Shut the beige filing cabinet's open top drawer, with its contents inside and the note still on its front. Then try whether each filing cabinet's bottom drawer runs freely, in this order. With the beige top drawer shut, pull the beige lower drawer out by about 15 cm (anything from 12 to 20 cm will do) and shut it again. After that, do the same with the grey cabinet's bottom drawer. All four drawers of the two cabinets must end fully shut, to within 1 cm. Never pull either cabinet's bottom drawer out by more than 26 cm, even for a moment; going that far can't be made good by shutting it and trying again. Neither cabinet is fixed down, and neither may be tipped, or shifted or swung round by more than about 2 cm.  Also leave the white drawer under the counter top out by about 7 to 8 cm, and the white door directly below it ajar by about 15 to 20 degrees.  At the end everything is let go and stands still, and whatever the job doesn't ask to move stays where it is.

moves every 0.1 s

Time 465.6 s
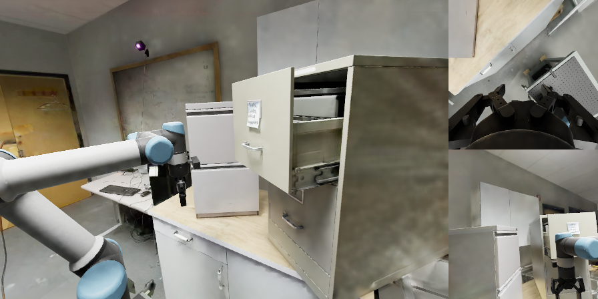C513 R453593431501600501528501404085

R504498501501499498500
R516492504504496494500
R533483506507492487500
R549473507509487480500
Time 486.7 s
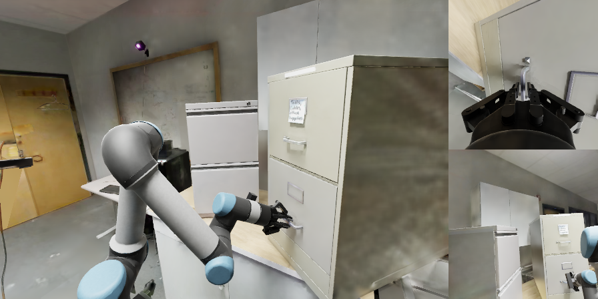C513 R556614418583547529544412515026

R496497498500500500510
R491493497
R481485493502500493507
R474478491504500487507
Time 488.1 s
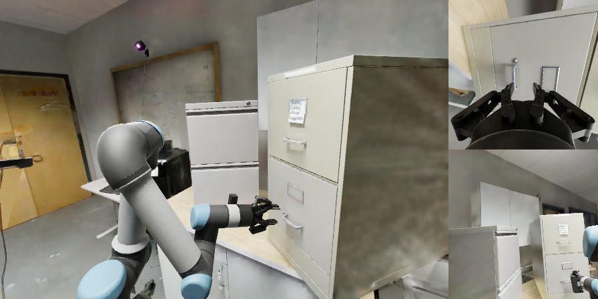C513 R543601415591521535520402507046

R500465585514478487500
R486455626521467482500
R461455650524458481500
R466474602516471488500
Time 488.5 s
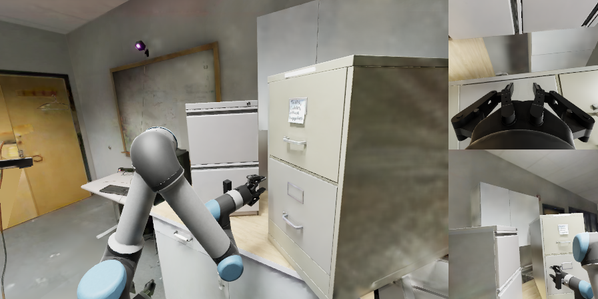C513 R536586458572491569500401486046

R447482600515468490500
R427490601515465490500
R434492590513468491500
R432503571510472493500
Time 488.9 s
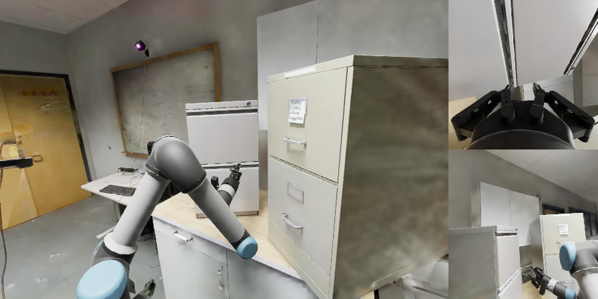C513 R514582490539471587498405470046

R436506556508476494500
R433508556507475494500
R467506524503488497500
R492503506500497500500
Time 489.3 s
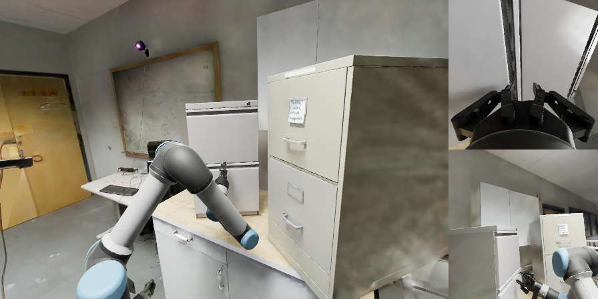C513 R497584504516463592500407463046

hold
hold
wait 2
R500499504
R500497507
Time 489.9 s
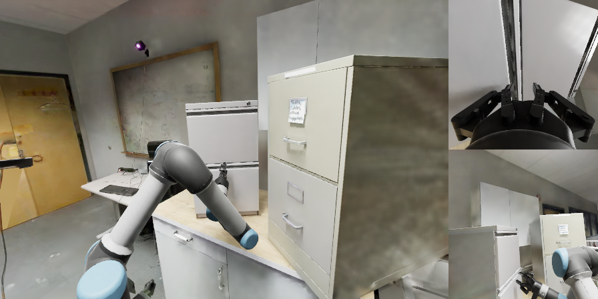C513 R496584505517464592501407463046

R500496509
R500495510
R500495510
R500495511
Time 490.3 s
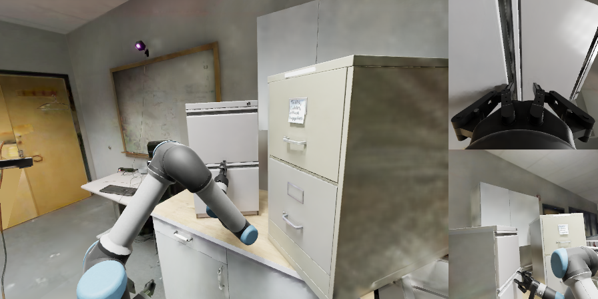C513 R496582508517464592501407463046

R500495509
R500496508
R501497505
R501498504
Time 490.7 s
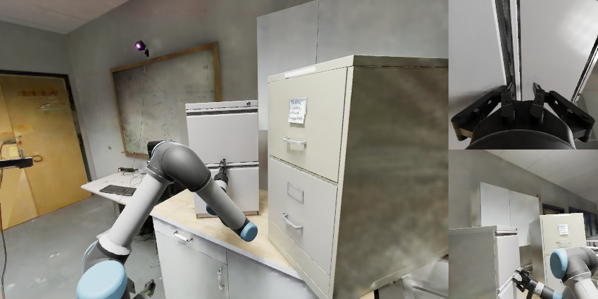C513 R496581511517464592501407463046

R501498502
R500497501
R500496500
R500496500
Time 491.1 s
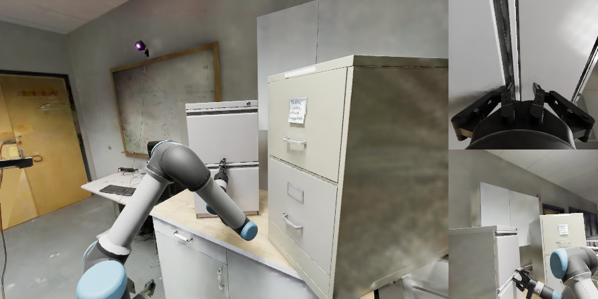C513 R496580511517464592501407463046

R500496500
R500496500
R500495500
R500495499
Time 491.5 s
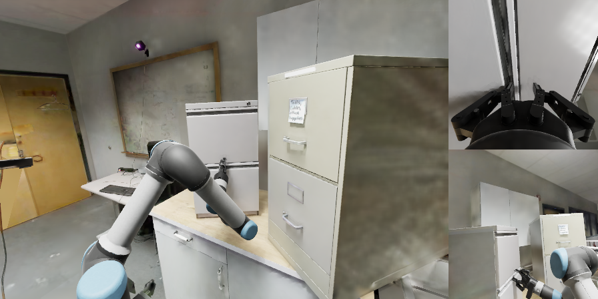C513 R496580511517464592501407463046

R500495498
R499495497
R499495495
R499495493
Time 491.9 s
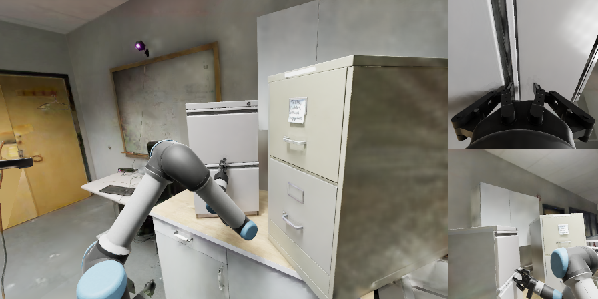C513 R497580511517464592501407464047

R499495490
R499495488
R499495485
R499495483
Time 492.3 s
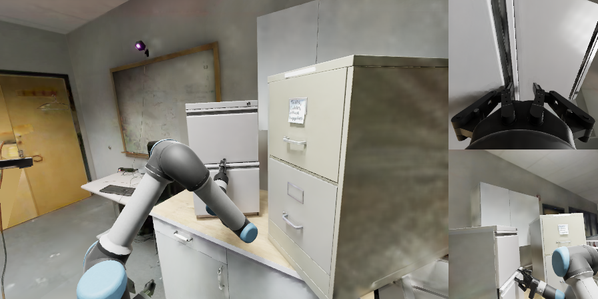C513 R497580507517464592502407464047

R499495481
R499495483
R499495483
R499495483
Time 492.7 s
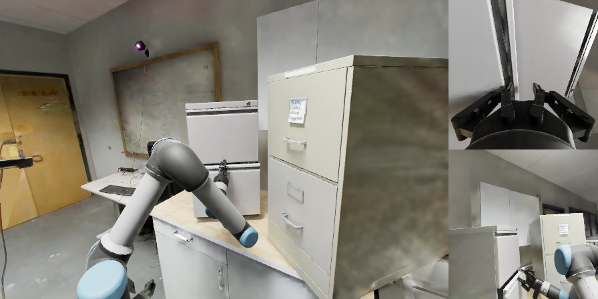C513 R497580501517464592502407464047

R499495481
R499495483
R499495483
R499495483
